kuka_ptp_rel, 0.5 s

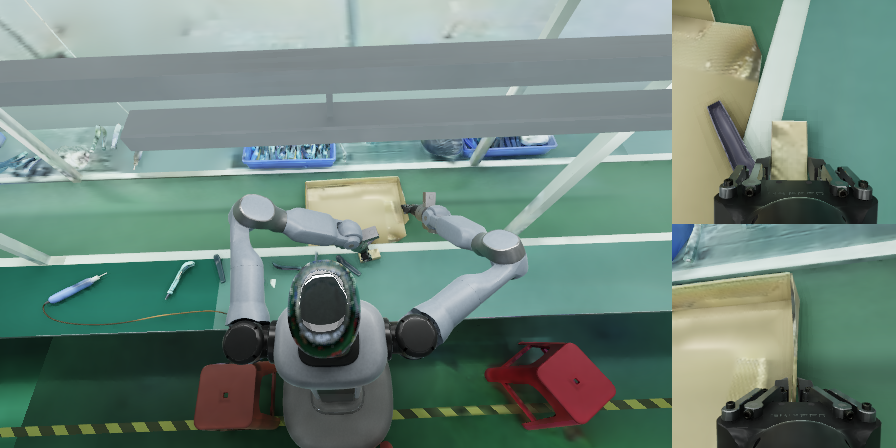R joints -147 -35 77 80 119 -7 2, 641 -335 15, 62 24 -74, 11 -97 -22, 10. L joints 141 85 -86 -95 -107 37 -11, 397 -159 22, 11 -31 -94, -97 -22 -4, 40. Camera -116 -27 1304, 46 0 -89, -3 -100 -2

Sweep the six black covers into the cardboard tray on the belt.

R: GRIP(0.0)
L: PTP_REL {A1 0.33, A2 5.84, A3 7.11, A4 25.50, A5 23.67, A6 -8.00, A7 37.23}
L: GRIP(0.0)
